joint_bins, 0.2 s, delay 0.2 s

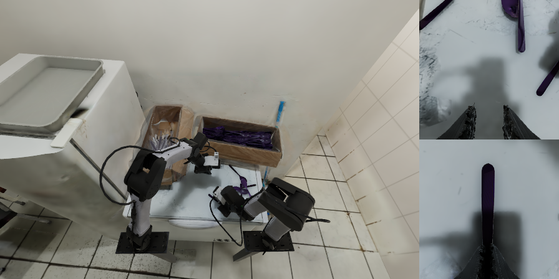R joints 47 93 13 24 -1 -3, 184 -73 15, 37 40 -84, 76 -65 3, 6. L joints -32 115 81 -42 27 61, 316 -16 117, -8 -50 -87, -99 12 2, 24. Camera -116 12 940, 62 -3 -79, -1 -100 3

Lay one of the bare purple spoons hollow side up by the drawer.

128 129 128 129 128 128 0 128 128 128 128 128 128 64
